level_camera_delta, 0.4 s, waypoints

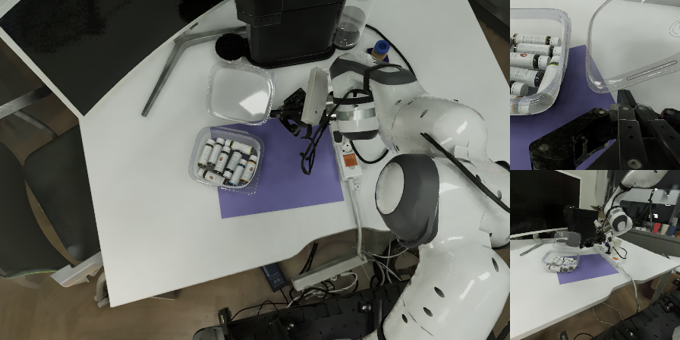R 50 1090 481, -82 55 17, 22 1 98, 0. Camera 1163, 0 96 29, 100 0 0

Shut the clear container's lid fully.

R496499500502500502501
